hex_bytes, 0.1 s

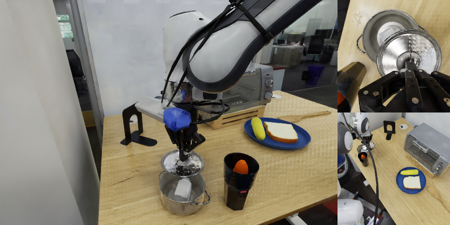R 31 317 400, 0 100 -4, -64 3 77, 3. Camera 417, -1 42 91, 100 3 0

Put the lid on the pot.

8437DA8148028057CFFFF
